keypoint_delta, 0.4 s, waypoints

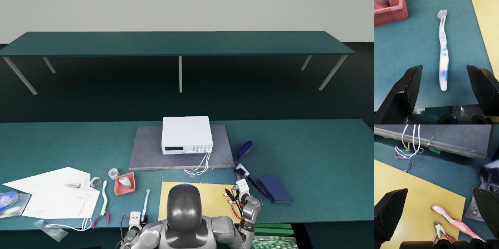R 270 956 370, -36 56 74, 91 6 41, 82. L -244 1058 245, 4 62 79, 100 -1 -5, 57. Camera 1111, 1 75 66, 100 -1 0

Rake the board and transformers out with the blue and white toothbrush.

L501543499490502499512501499
